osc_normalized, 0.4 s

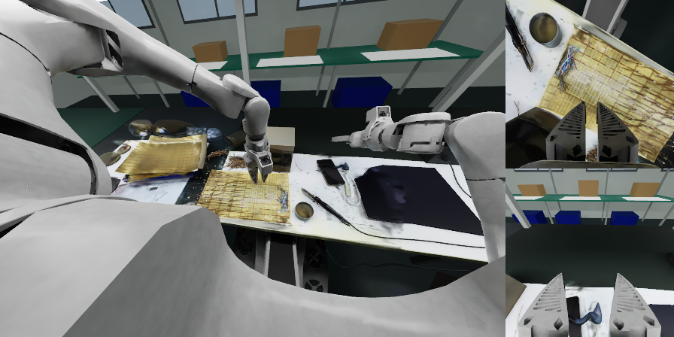R 459 -275 132, 76 1 -65, 2 -100 0, 119. L 248 111 55, 0 0 -100, -47 88 0, 27. Base. Head 11 49. Camera -123 37 569, 64 17 -75, 16 -98 -9

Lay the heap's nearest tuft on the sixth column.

[0.000, 0.000, 0.000, 0.000, 0.000, 0.000, -0.99, 0.220, 0.483, 0.010, -0.003, 0.001, 0.670, 0.48, 0.000, 0.000, 0.000, 0.000, 0.000]
